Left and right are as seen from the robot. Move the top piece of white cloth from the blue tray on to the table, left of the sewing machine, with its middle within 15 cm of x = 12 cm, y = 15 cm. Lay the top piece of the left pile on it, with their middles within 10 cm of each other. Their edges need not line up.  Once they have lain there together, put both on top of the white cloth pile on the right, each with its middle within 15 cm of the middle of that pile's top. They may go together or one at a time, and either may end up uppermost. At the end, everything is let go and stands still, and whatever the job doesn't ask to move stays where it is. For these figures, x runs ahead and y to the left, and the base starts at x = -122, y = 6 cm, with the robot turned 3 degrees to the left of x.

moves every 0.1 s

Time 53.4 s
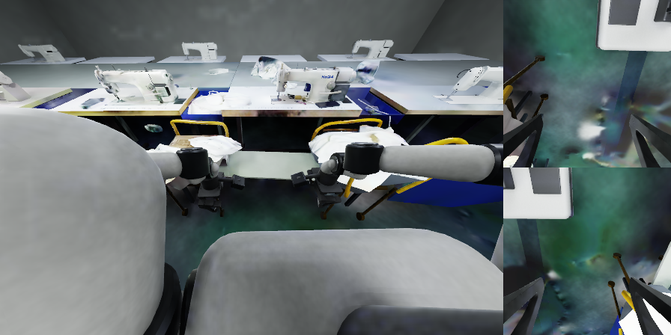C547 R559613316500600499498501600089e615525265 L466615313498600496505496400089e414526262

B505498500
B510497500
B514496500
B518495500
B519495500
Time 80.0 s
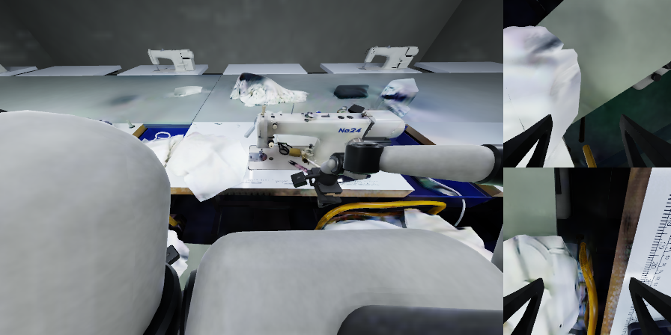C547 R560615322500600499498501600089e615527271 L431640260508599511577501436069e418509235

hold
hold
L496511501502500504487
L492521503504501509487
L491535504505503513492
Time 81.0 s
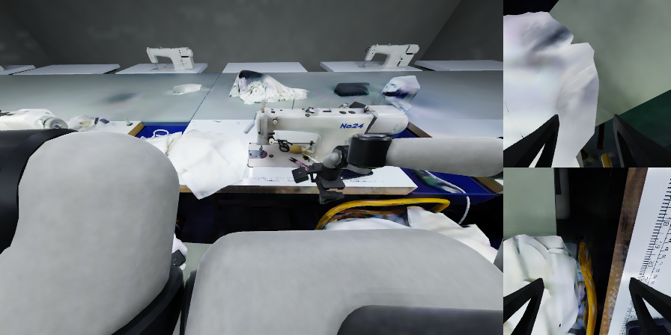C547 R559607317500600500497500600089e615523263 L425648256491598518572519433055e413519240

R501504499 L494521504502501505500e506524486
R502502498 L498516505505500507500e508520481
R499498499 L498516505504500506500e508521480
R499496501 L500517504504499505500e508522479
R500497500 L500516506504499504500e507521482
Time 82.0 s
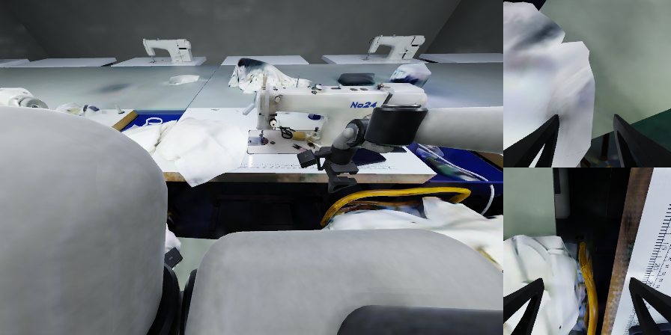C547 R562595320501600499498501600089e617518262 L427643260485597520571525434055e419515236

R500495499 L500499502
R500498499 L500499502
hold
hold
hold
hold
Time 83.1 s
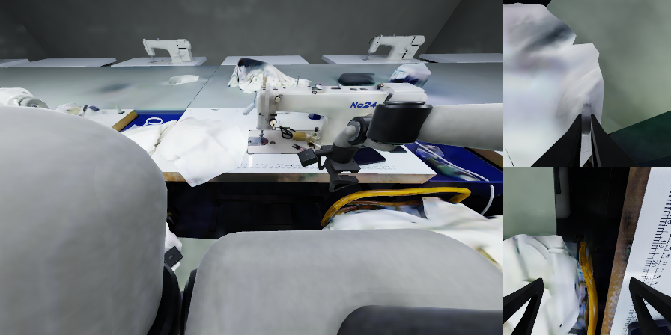C547 R562593320501600499498501600089e617517261 L427642261484596521571526434009e420514234

L500501500500500500492
L500501500500500500492
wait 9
L497491502499500497492
L494482503498501494492
L487469504498501491492
L484461506497500490492
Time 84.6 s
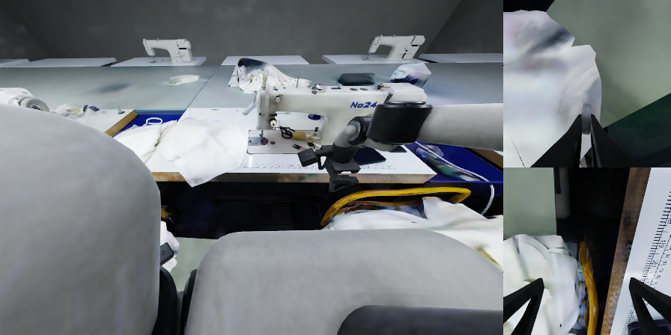C547 R562593320501600499498501600089e617517261 L425636260493598517571517431009e424508224

L479450509498498492492e540470451
L479444509499498494492e542474460
L477439504500497500492
L475436503501494505492
L472430512503494508492
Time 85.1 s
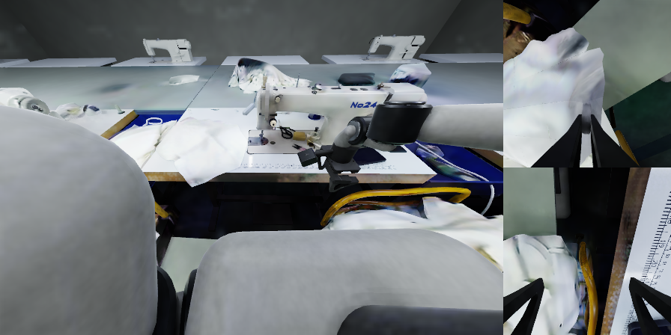C547 R562593320501600499498501600089e617517261 L413603267496598518574515434009e447496201

L472431511503494508492
L475432509503493507492e526506473
L475432510503494507492e515511476
L477430515504495508492
L481431517503495508492
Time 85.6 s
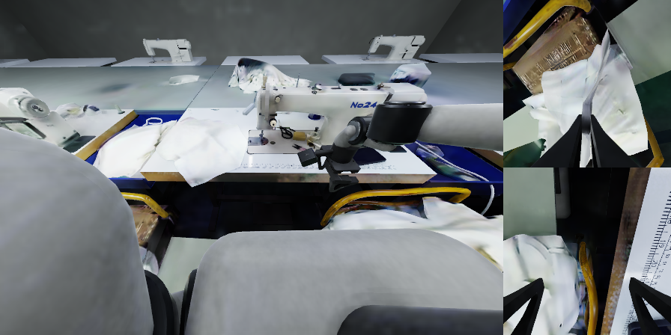C547 R562593320501600499498501600089e617517261 L399567273478595521577530443009e457497191

L487432518504497507492
L490433520505499508492e487510495
L494432524508504510492e484514493
L495429527510508513492
L499428528510509514492
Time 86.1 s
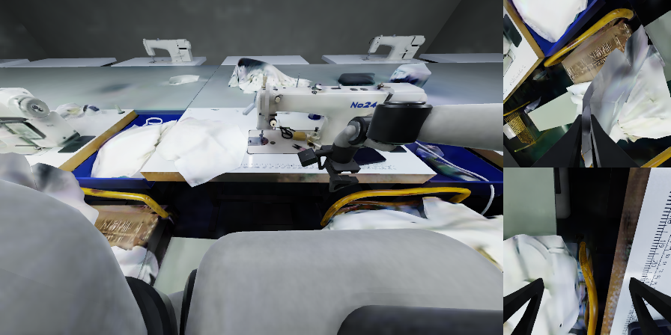C547 R562593320501600499498501600089e617517261 L395531284462586533567551446009e453499189

L502430529510509513492
L506431531510509513492
L507431531510509513492
L510436538510510513492e474499519
L510439543510510514492e471497525
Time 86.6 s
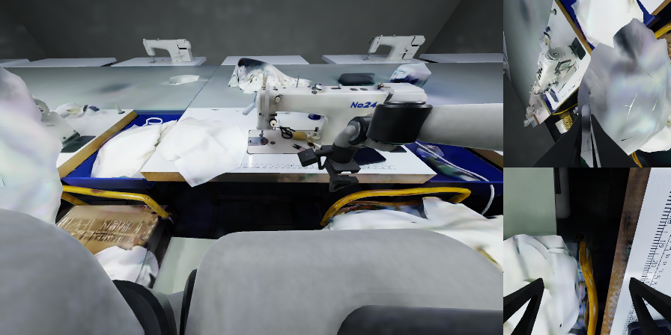C547 R562593320501600499498501600089e617517261 L397496299448567553543574449009e444498195

L517450555509510512492
L519458561509509510492
L521479570506508505492
L523490574504506501492
L525502576503505500492
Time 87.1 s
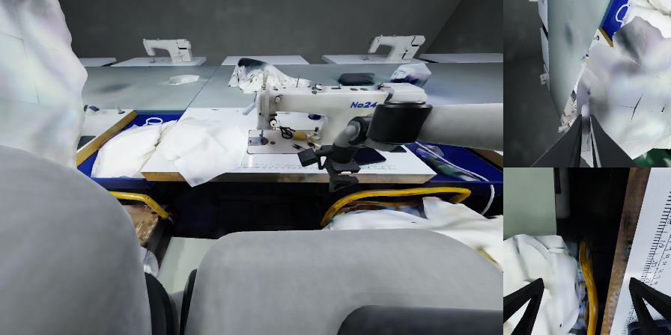C547 R562593320501600499498501600089e617517261 L406477326446550567526586457009e431494215

L525513577502505499492
L525519578501505498492
L525521578501506498492
L525525579501506496492e498545593
L531522581502507497492e519523574
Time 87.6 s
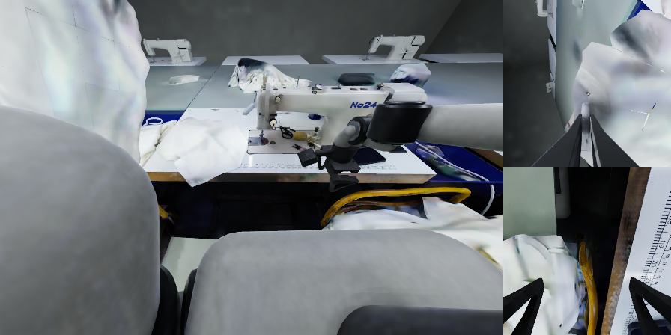C547 R562593320501600499498501600089e617517261 L416484366450548572524588459009e418511263

L537501571505507500492
L533485560508506502492
L527496556505505501492
L526508555502505500492e532504538
L523510548501504500492e530502530
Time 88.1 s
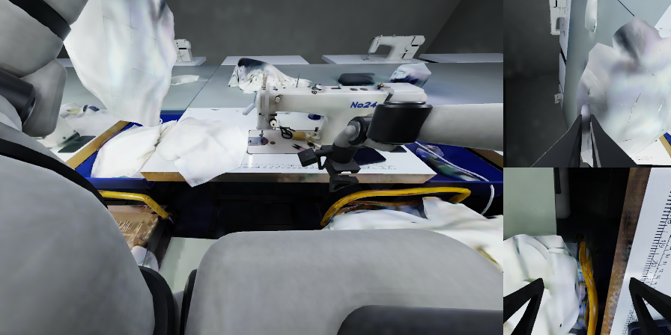C547 R562593320501600499498501600089e617517261 L426484395454540579520592465009e432515286

L521502539502503501492
L517498530503503501492
L514501525502503500492
L509503518
L508502513
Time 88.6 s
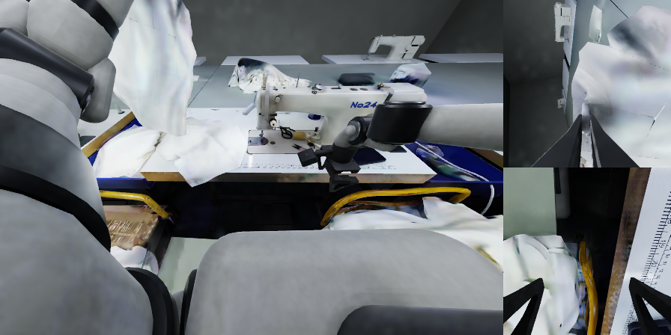C547 R562593320501600499498501600089e617517261 L432484407456538582519593467008e441516295

L506500507
L504499503
hold
hold
L501502501
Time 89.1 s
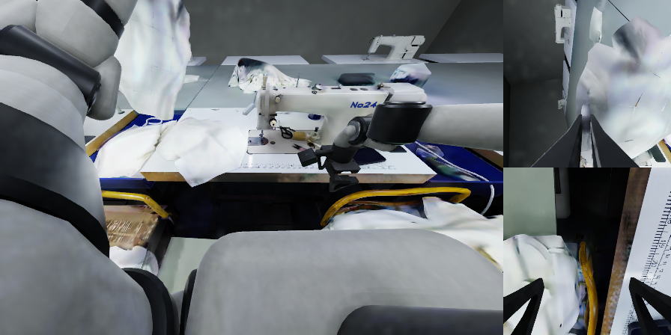C547 R562593320501600499498501600089e617517261 L433484408456538582519593467008e443515296

hold
hold
hold
L509512486496500498492
L518522472491500496492
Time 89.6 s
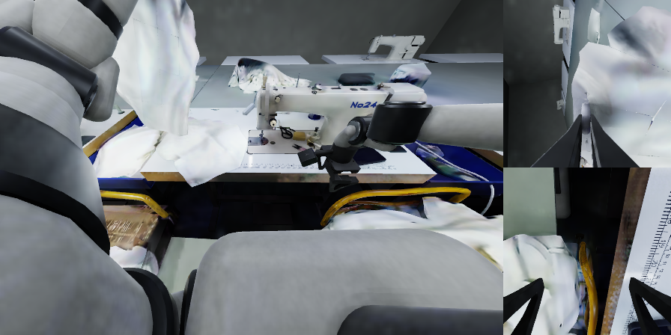C547 R562593320501600499498501600089e617517261 L436485405458540581519591464008e441515294

L525533459486500493492
L524539452484499492492
L525542451484500492492
L525542453485500492492e487478470
L521549457485499492492e491478471
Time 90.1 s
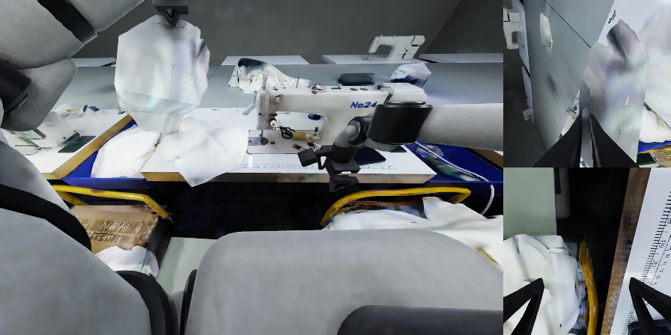C547 R562593320501600499498501600089e617517261 L451507384466567566530575441008e433510284

L519549458486499493492
L519547460487499493492
L521553460486499493492
L521560462485499492492e498495489
L520559463485499492492e498498492
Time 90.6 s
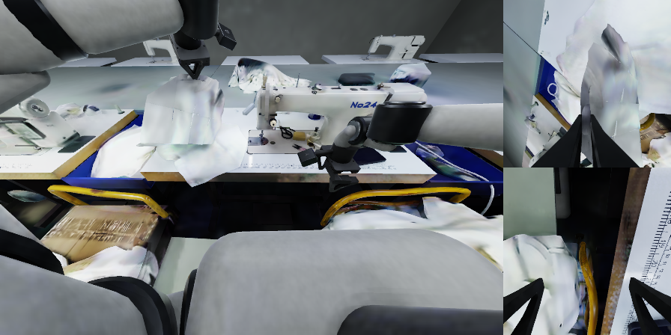C547 R562593320501600499498501600089e617517261 L462534365475584548539554425008e431507277

L518554466487499493492
L519557467486500493492
L518567467483500492492
L517573465482499492492
L516566468484498493493e500509506
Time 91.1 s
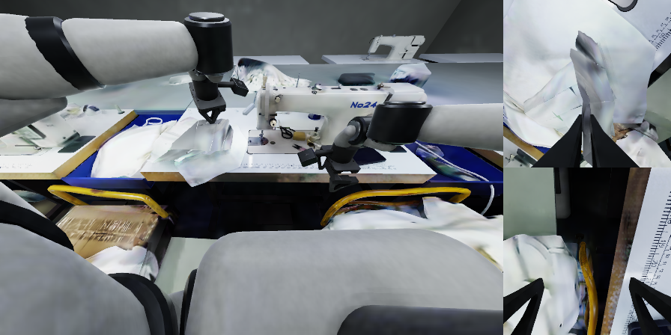C547 R562593320501600499498501600089e617517261 L472561351486595528544531415008e430511278

L517561469485498492493
L515559472484499492493
L509559475483499493493
L507551479485500494493
L508546482488500494493
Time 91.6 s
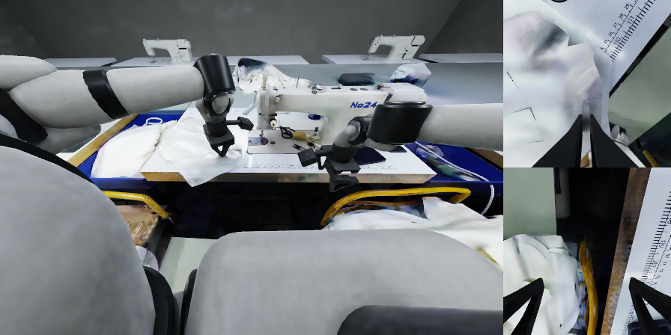C547 R562593320501600499498501600089e617517261 L477586340497600505547506412008e428521282

L505537488493500497493
L503530491496500499493e501511504
L503519493e502501501
L501512496
L501504499
